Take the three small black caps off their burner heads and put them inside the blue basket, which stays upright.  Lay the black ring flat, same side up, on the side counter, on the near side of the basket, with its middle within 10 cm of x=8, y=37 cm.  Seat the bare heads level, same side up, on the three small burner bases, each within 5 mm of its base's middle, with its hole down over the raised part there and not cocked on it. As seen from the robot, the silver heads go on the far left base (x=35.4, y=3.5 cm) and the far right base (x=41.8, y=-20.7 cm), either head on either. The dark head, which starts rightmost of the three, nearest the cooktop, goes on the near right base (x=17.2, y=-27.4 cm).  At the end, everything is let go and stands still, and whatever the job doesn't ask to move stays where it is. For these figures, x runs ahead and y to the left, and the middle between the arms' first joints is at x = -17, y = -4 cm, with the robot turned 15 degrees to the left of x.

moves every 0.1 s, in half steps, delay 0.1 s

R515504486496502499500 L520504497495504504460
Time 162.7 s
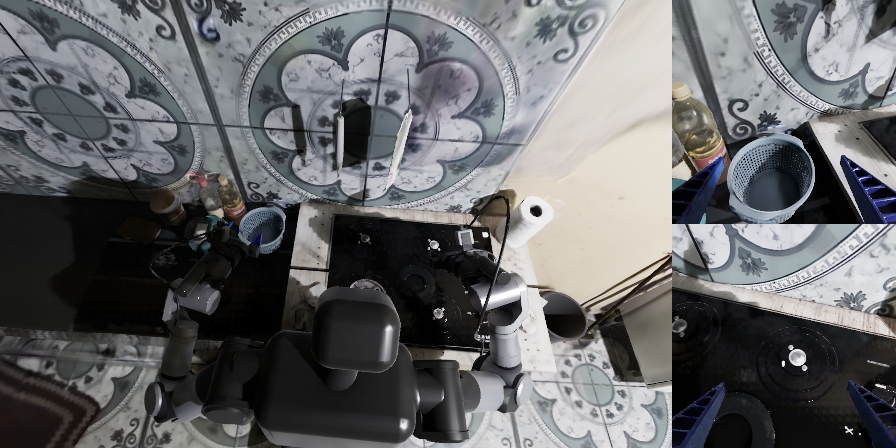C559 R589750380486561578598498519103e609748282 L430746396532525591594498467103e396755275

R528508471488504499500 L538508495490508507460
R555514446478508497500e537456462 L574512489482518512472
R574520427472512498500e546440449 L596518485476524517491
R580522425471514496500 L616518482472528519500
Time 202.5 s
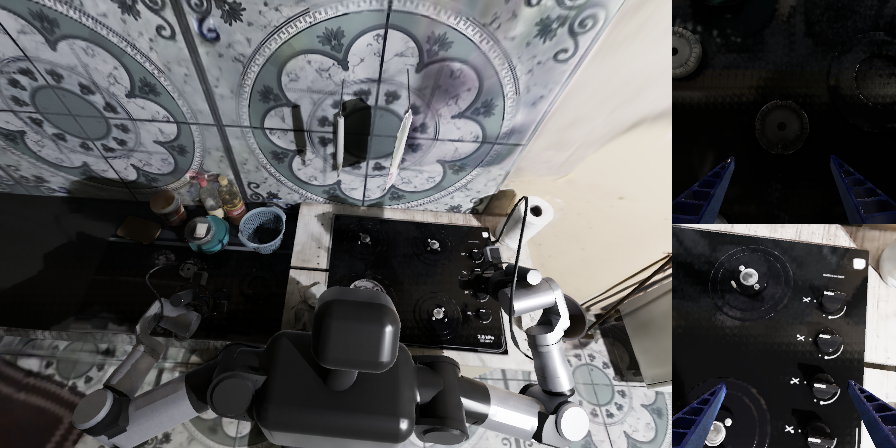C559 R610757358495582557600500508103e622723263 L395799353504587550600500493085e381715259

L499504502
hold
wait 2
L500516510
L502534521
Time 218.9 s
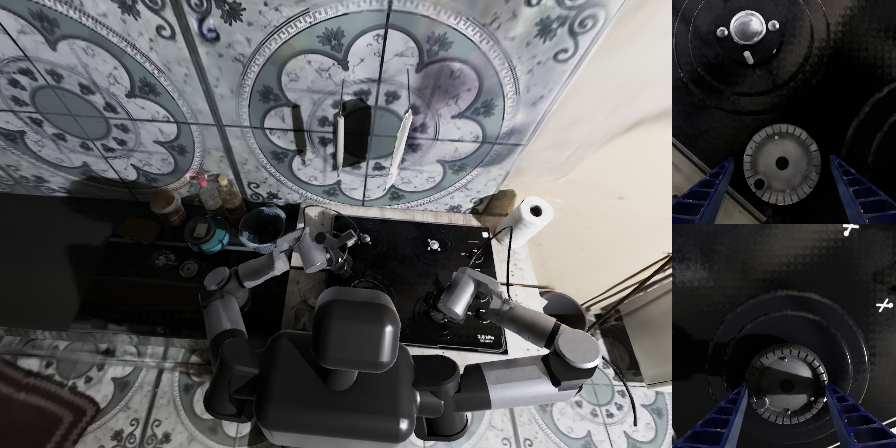C559 R586785337511598517585500447064e622691285 L509788384541587528557500418086e425738339

hold
R500498500
hold
hold
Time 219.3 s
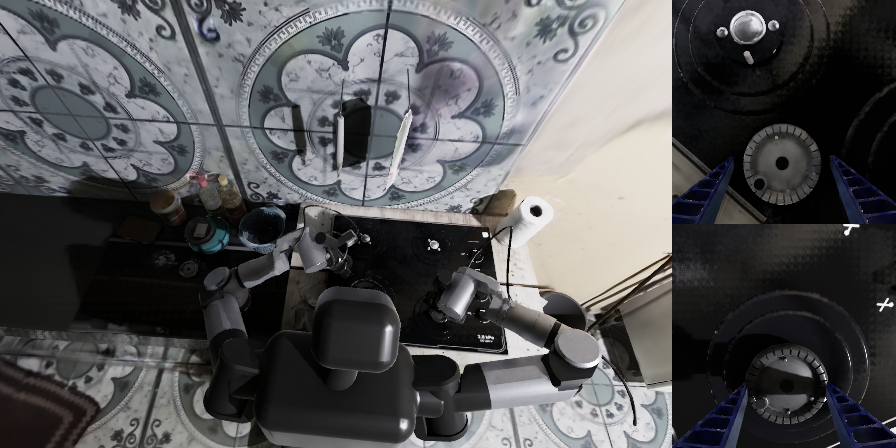C559 R586785337511598517585500447064e622691285 L509788384541587528557500418086e425738339

hold
L495480497501500498500
L491458496
L458436497503494495500
L432422496505490493500
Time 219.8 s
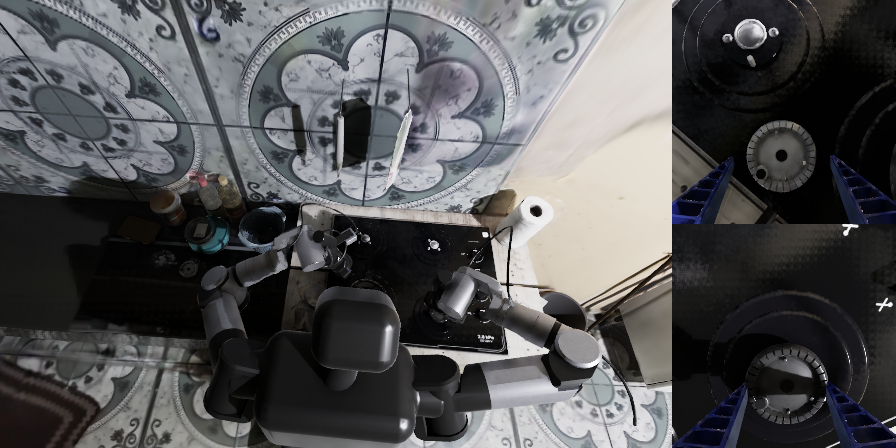C559 R586784337511598517585500447064e622691285 L507782383542586529557499418086e422736338

L395452499504482498500
L375484500503476500500
R500500500500500500522 L362506498500472500500
R500500500500500500522 L365508500500472500500
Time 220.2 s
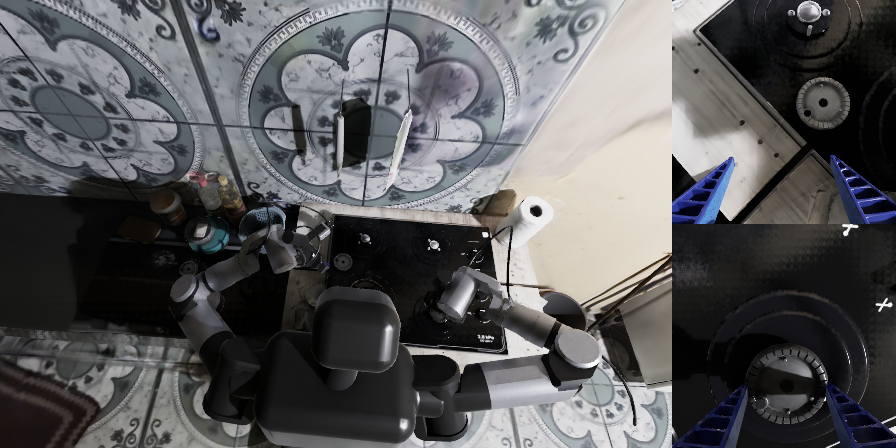C559 R586784337511598517585500447067e622691285 L485774383539584537568500427086e405732330

R500480500503494500516 L364512499500472500500
R500460500503490500500 L364512499500472500500e429482410
R481432513506480499500 L363516496500472500500e438480407
R462412522507470497500 L364518494500472500500
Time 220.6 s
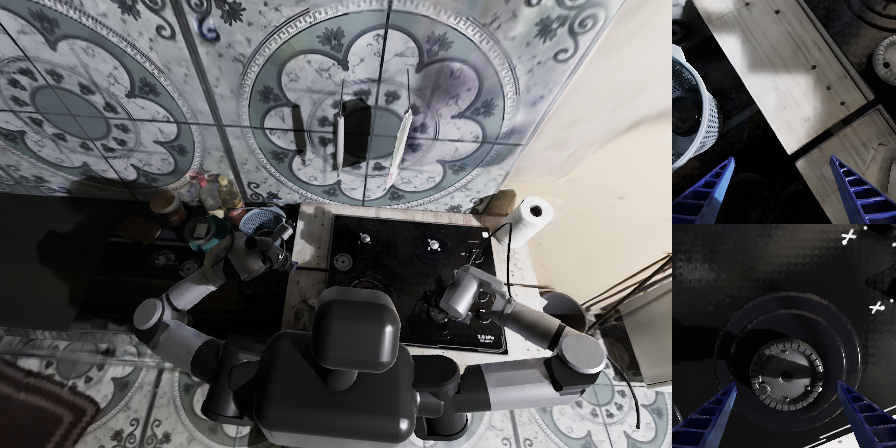C559 R585779337510598518588500452085e622689285 L457776384532584544582499442086e389728313

R426434546508466499500 L361522492499470502500
R396466561508466499500 L361522492498470503500
R383488564507468500500 L360526489496468502500
R385496565507470500500 L362528488496468502500
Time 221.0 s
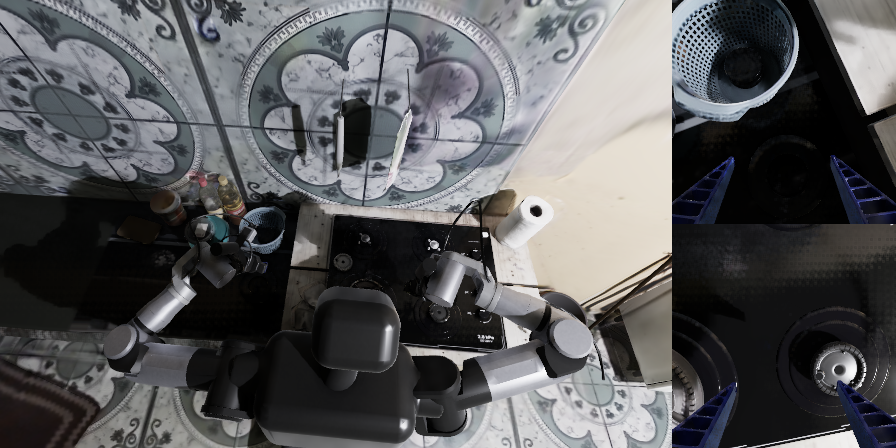C559 R568768347506597525597501474085e618694298 L429779383522584550592500461086e380722295

R386502564506472499500e431556615 L363532486496468502500
R386502564506472499500e421544604 L364532487497468500500
R384502563506472499500 L364534484496468499500
R387502562506472499500 L364534484496468499500
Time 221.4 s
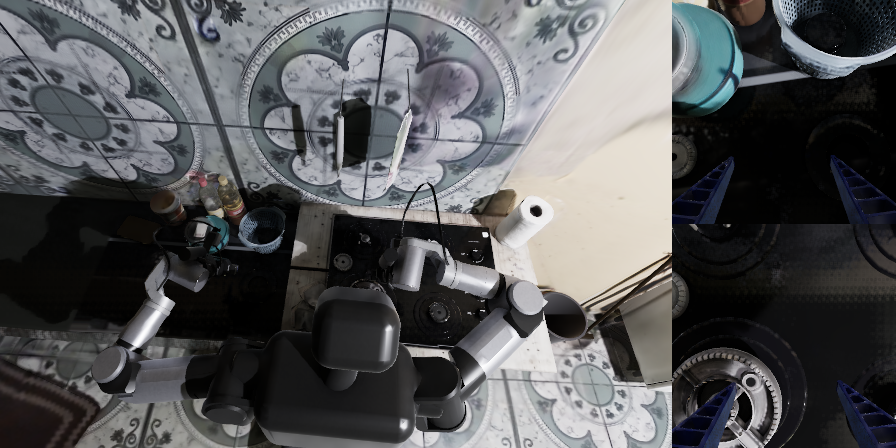C559 R544768360500595530600501496085e603704321 L402785381510585552598499482086e378722284

R387508562506474499500 L364536487497470500500
R389512563506476499500 L366538488497472500500
R402520555503480500500 L384544494497472500500
R418526550503486500500 L400548500497470500500
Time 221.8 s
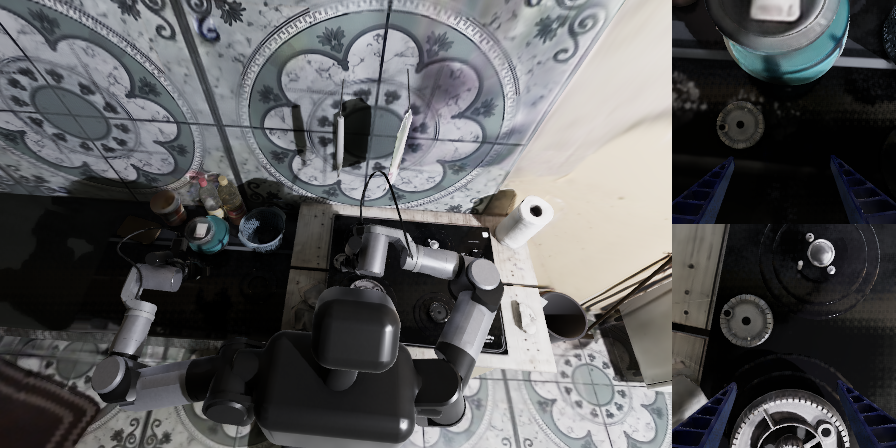C559 R520769373494594533599501516085e585707335 L374793379499586551600499503086e379724280

R448526532501494498500 L443544504497482500500
R470522518 L474536509497494500500
R489512509e488494504 L494520505
R498504503e499490502 L497506500
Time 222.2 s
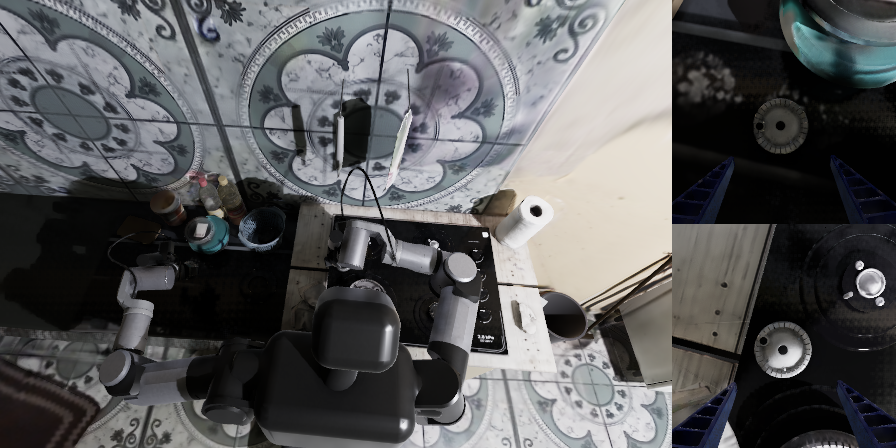C559 R510774379493594534598500520085e574709338 L364800380494587550599500513086e380727284

R503500502
hold
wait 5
R498520506 L497518510
R496540512 L497536522
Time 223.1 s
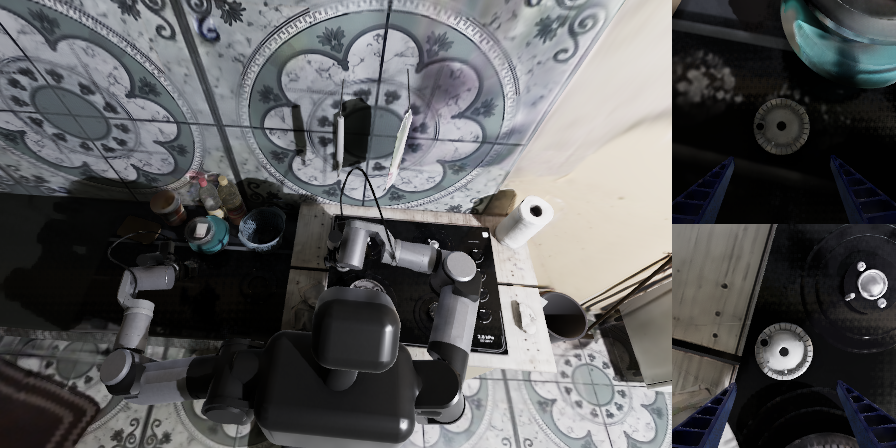C559 R509774380493594534598500520085e574709339 L363801380493587549599500513086e380728285

R495554514 L499548526
R494556518 L498550530
R497550515 L499544526
R497542510 L499536522
